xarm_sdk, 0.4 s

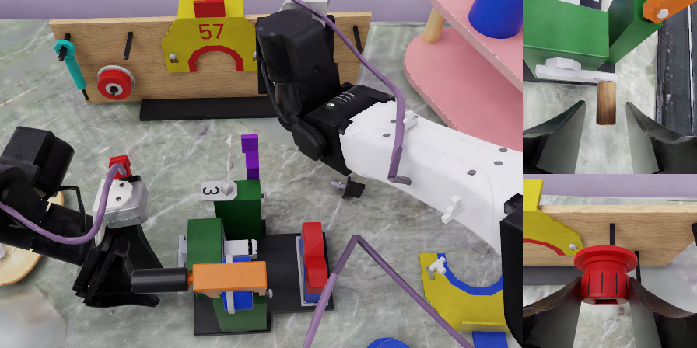R 505 -44 179, 94 3 -34, 3 -100 1, 46. L 205 131 108, -12 -87 -48, -94 -5 33, 44. Camera 5 -10 706, 51 1 -86, 1 -100 -1
right.set_servo_cartesian([505.4, -44.4, 179.4, 178.8, -70.0, 2.9])
right.set_gripper_position(445)
left.set_servo_cartesian([205.1, 130.7, 107.8, 145.0, -54.5, -57.4])
left.set_gripper_position(425)

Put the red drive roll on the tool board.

right.set_servo_cartesian([520.5, -46.7, 178.0, 178.3, -70.0, 3.6])
right.set_gripper_position(335)
left.set_servo_cartesian([205.2, 130.7, 107.8, 145.0, -54.5, -57.4])
left.set_gripper_position(423)
